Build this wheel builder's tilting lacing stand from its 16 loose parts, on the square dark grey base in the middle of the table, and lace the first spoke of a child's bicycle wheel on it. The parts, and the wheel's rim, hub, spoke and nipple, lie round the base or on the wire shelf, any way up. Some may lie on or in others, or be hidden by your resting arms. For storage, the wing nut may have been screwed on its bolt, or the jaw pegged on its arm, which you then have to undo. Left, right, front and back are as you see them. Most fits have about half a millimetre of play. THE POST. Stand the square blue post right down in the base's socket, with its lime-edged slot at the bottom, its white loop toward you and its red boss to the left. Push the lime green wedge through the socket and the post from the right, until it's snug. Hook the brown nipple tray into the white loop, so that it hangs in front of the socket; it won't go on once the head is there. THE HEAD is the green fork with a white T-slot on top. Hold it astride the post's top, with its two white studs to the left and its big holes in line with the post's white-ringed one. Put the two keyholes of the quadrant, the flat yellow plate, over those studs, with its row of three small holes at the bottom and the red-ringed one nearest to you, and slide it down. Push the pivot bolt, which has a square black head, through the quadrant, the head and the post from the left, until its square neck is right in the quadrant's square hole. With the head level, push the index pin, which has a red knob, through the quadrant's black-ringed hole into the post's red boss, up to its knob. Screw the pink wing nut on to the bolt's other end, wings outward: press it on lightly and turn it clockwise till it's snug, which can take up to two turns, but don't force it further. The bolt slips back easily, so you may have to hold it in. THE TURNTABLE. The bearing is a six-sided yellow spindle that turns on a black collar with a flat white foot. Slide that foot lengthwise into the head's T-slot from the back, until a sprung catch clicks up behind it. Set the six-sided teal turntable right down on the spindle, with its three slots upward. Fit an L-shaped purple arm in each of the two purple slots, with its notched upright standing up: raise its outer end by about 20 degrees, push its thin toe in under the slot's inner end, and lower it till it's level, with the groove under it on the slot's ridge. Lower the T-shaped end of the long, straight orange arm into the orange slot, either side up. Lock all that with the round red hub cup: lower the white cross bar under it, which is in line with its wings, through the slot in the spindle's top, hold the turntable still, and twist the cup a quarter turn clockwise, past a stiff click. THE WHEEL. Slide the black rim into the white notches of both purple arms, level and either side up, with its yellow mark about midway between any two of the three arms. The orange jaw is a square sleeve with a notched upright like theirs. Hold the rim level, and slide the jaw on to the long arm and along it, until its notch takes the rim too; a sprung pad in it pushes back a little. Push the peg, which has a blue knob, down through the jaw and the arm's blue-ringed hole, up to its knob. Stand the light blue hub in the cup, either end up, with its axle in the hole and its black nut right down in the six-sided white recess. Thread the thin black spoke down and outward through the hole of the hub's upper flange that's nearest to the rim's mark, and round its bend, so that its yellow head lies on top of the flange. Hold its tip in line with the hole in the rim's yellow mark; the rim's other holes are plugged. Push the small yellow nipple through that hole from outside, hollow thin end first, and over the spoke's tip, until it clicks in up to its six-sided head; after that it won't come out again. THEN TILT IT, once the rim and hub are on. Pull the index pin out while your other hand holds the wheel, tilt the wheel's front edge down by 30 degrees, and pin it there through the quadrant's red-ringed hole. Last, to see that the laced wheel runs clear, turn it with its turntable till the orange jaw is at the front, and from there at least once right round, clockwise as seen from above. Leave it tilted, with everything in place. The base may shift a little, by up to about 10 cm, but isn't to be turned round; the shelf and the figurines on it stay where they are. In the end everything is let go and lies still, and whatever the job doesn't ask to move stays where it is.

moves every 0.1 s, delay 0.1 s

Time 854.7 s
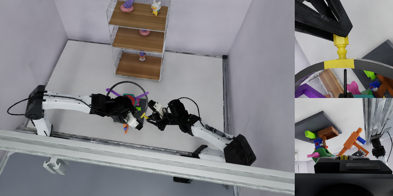C557 R500761388417550525460477411015 L488755397558572539438570463003

R498497502
R499496502
R499496503
R499496503
R499496503
R499496503
R499496503
R499496503
R499496503
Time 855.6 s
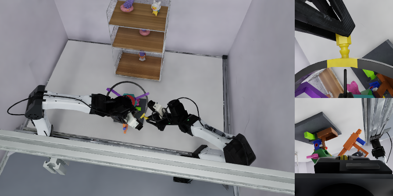C557 R500762388417551524460477411015 L488755397558572539438570463003

R499497502
R499497501
R499498501
R500498501
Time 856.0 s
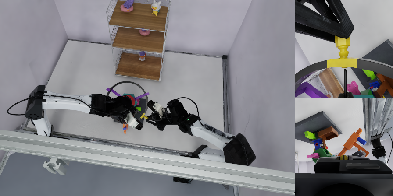C557 R500761388417551525459477412015 L488755397558572539438569463003

R500498501
R499498500
R499498500
R499498500
R499498500
R499498500
R499498500
R500498501
R500498500
R500498500
R499498500
R499498500
R499498501
R499498501
R499498501
R498499501
R498499501
R498499502
R498499502
R498499502
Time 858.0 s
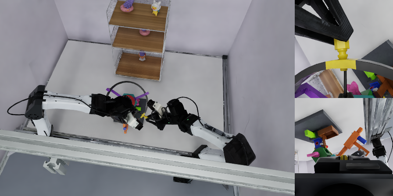C557 R499761389417551525459478412015 L489755397558572539439570463003

R498499501
R499499501
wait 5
R498499502
R497498503501500501490
R497497503
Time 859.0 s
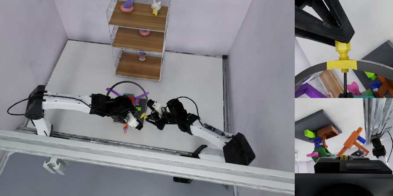C557 R499761389417551525459477412015 L489755397558572538439570463003

R497497503501501502490
R496497503
R496497504
R496497505
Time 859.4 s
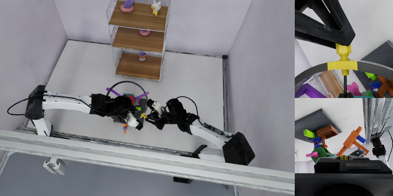C557 R498761389417550525459476412015 L489755397558572538439570463003

R496498504502502501490
R498498503
R498499502
R499499502
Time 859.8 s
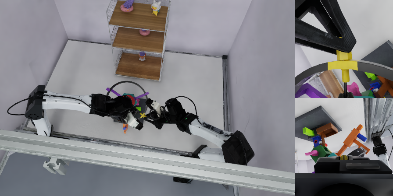C557 R497760390417550526459476412015 L489755396558572538439570463003

R499499502
R499499502
R499499502
R499499503
R499499503
R499499502
R499499503
R499499502
R499499503
R500500501501500500490
R501501500
R502500499500500500490
R503501498
R502501498
R502501497
R502501497
R502501497
R502501497
R502501497
R502501498
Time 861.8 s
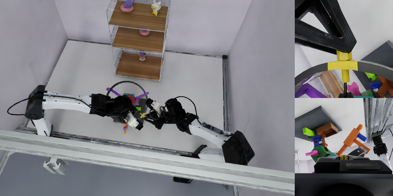C557 R497760390417550526458476412015 L489755396558572538439570463003

R502502498
R501502498 L499502500
R500502497 L499502500
R500502497 L498502500
R501503498 L498502501
R501503499 L498502501
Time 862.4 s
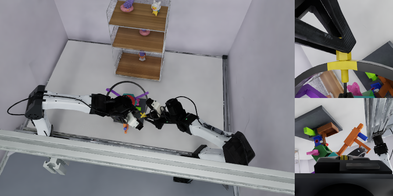C557 R498760390417549527457477413015 L489755397559571538439570463003

R500502498 L498502500
R500502498 L499502500
R500502498 L499502500
R500502499 L498502500
R500502498 L499502500
R500502498 L499502500
R500502498 L499502500
R500502498
R500502498
R500501498
R500501499
R500501499
R498500500
R497500501
R497500501
R497500502
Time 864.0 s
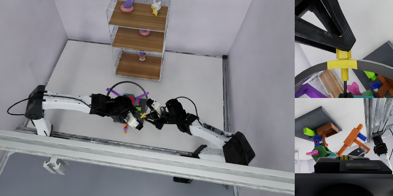C557 R498760389417549527458476412015 L489755396558572538439570463003

R498499502
R498499503
R498499503
R498499503
R499499503
R499498503
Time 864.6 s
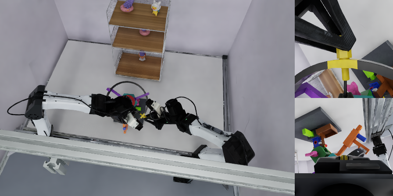C557 R497761389417550525459476412015 L489755396558572538438569463003

R499498503
R499498503
R500498503
R500498503
R500498503
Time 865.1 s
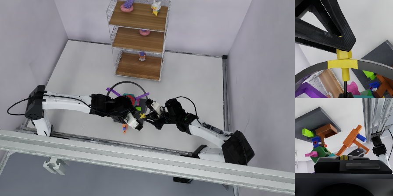C557 R497761389417550525459476412015 L488755396558572538438569463003

R500498503
R500498503
R500498502
R500498502
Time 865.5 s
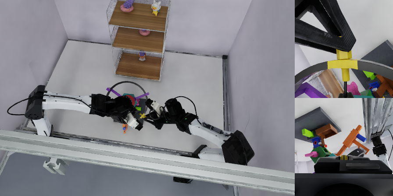C557 R497760389417550525459475412015 L488755396558572538438569463003

R500498502
R500498502
R500498502
R500498502
R500498502
R500498501
R500498501
R500498501500501500518 L501500500500500499514
R500498501500500500518 L501500500500500499511
R500499501500501500516 L500500500500500500507
R501504498
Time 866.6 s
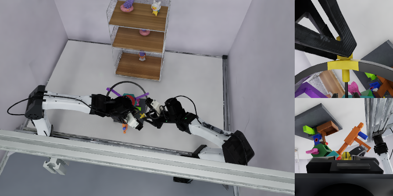C557 R497759390417549527458477412031 L489755397558571539439570463014

R501506496
R502506496
R502506496
R501506496
R501506496
R501506496
R501506496
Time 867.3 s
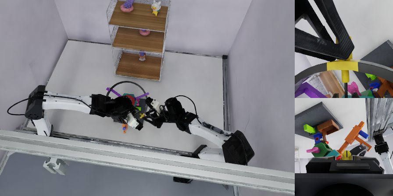C557 R497759391417549528457477413031 L489756397558572539439570463014

R501505497
R501503497
R501501498
R500501498
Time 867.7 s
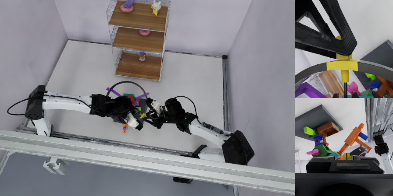C557 R497760390418550527457476413031 L488756397558572539438570463014

L501498499
L501498499
L501497500
L501499500
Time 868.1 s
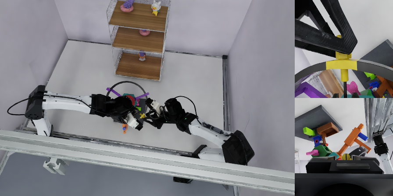C557 R497760390417550527457476413031 L488755397558572539438570463014

hold
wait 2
R513497492497498499500 L493491497499497499500
R526493485495496498500 L485483493498495498500
R529491482494496497500 L482480493498494498500
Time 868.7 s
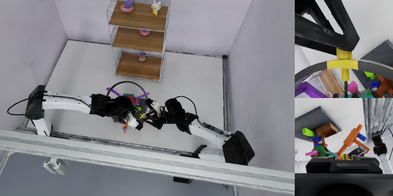C557 R498759389417550525458475413031 L488755396557572539438569462014

R530496500494502497500 L484476493496490494500
R525502517494507497500 L487474496495486490500
R520502525495508498500 L491478498495486489500
R516506531497510498500 L492482499495485489500
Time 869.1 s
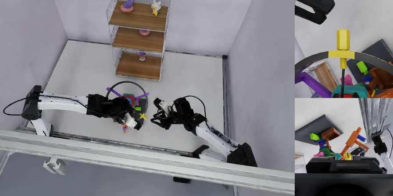C557 R509760390420554527452469418031 L485752394556572541446569453014

R513508533499511498500 L491483500494484489500
R513510536500512497500 L491483500494484489500
R516514539500514497500 L490483500494483489500
R519518541500516496500 L490482500494483489500
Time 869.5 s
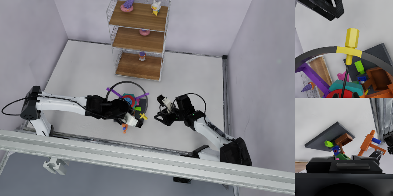C557 R512765396424559529444466424031 L484751393556570544456570443014

R520519538500516496500 L490482500495484489500
R523523535499516496469 L491481501494483489510
R526527533498517496469 L491480501494483488510
R526527531497516496484 L492479502494483488507
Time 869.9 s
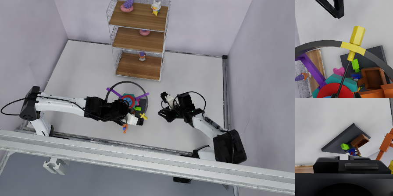C557 R518773405432564537432465436000 L483749393554569548472568432023

R527528528497516495500 L491481502494483488500
R528528525497515495500 L491482502494483488500
R529528522496515495500 L491483502495483489500
R521520516497511496500 L491482501494481488500
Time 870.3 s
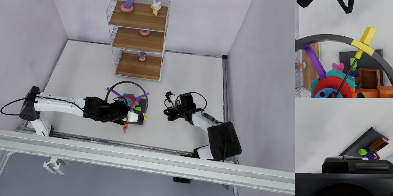C557 R524782410439569540424464447000 L482747393552568551487566426023

R513511510499506497500 L490482502493479487500
R506503508502503498500 L490484502492477486500
R505501507502503499500 L489488503491475487500
R505501507502503499500 L489490503491475487500
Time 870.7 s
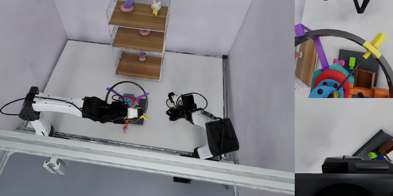C557 R527785411443571541420463452000 L481742392551566555511558420023

R506501506502503498500 L490493504491474488500
R505501506502502498500 L490497504491474489500
R505501507502502498500 L490498504492474489500
R505501506 L489498504492475489500
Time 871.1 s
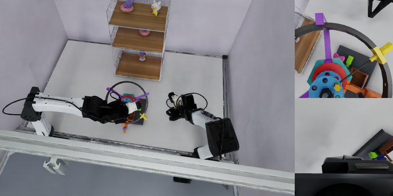C557 R527785412443571541420464452000 L480740392547566559534548419023

R504501505 L489497504492475489500
R503501503 L489497505492475489500
L490497505492475489500
L489499504492475490500
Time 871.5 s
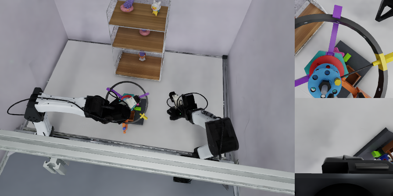C557 R528786413445571543419465453000 L479738393541567561556534425023

L489499504492475490500
L489499504492475490500
L488499505492475490500
L487500505493475491500
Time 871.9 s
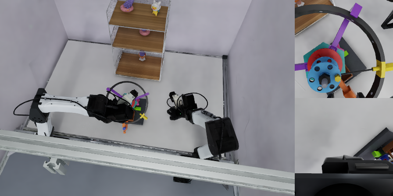C557 R529786413445571543419465453000 L478737393535570562575518437023

L487500505493475491500
L488501506492475491500
L488502506492475491500
L488503506492475491500
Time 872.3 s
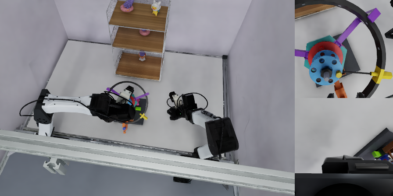C557 R529786413445571543419465453000 L478736393530572563589503455023

L488504506491476492500
L487505506490476492500
L487506507490476492500
L486507507489475492500
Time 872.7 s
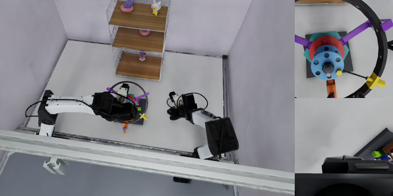C557 R529786413445571543419465453000 L477736393525574562596488476023

L487508506489475492500
L487509505488475492500
L487510505488475492500
L488509506489476493500
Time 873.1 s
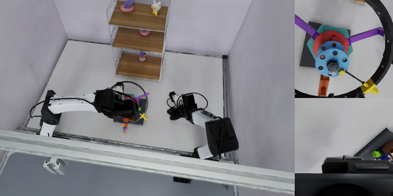C557 R529786413445571543419465453000 L476736395520578559596472503023

L489508506490478493500
L490508505493484497500
L490507504495490500500
L491506503498495503500
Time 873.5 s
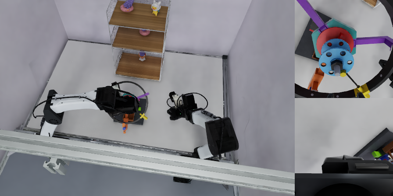C557 R529786413445571543419465453000 L475737395518581556591464522023

L492506503499498504500
L492505503500499505500
L492506503500499505500
L493505503500499505500
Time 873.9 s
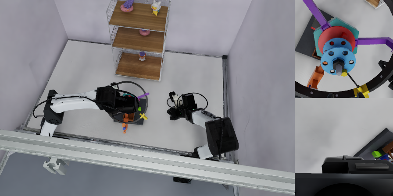C557 R529786413445571543419465453000 L475737395518582555590464524023

L495504503500500504500
L497503502
hold
hold
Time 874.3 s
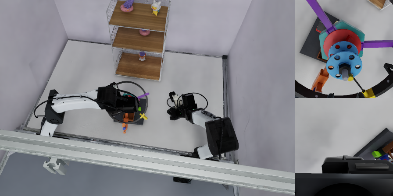C557 R529786413445571543419465453000 L474739396514582555591467525023

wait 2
L501503503500499500500
L501505507500498501500
L502507509501497501500
L503508510501496501500
L503507507501497501500
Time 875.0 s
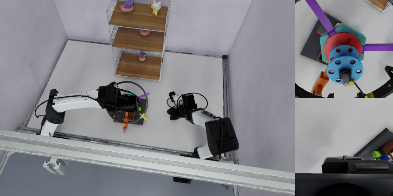C557 R529786413445571543419465453000 L473740398512582555591468527023

L503506506
L502505506
L501505507
L501505506
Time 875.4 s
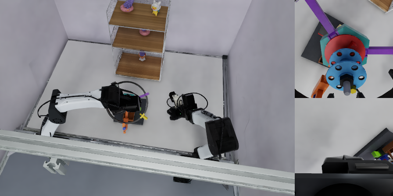C557 R529786413445571543419465453000 L473742399509583555592471528023

L502500504
L503495503501500496500
L503494502501500496500
L502494502501500497500
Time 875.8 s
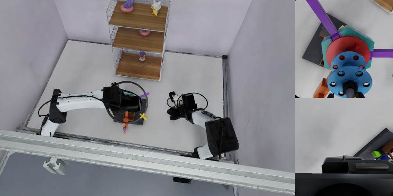C557 R529786413445571543419465453000 L473744400508583556592472529023

L501494502501500497500
L501495501
L500495501
L500494501
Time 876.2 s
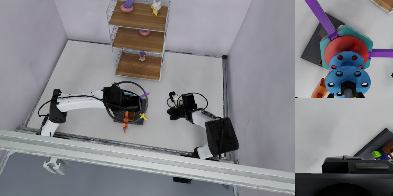C557 R529786413445571543419465453000 L474745400508583556591471529023

L499493501
L499494501
L499496501
hold
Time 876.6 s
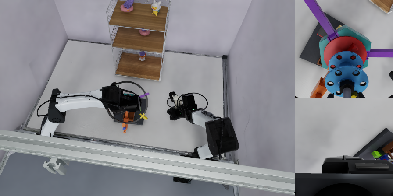C557 R529786413445571543419465453000 L474743400510583556591470529023

hold
hold
hold
L500500501500500500476
L500500501500500500476
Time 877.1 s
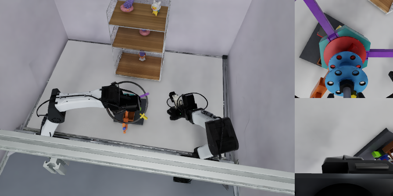C557 R529786413445571543419465453000 L474743400510582556591470528017

L500500501500500500488
L500500500500500500493
L500500500500500500493
L500500500500500500492
L500500500499494496493
L500500500498489492492
L500500500501505503493
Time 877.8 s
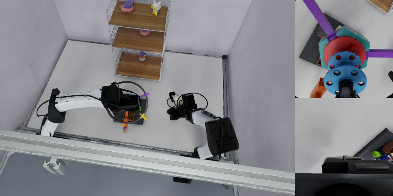C557 R529786413445571543419465453000 L474743401510582556590469529008

L500500500503522516493
L500500500506539527492
L500500500507549534492
L500500501508554538493
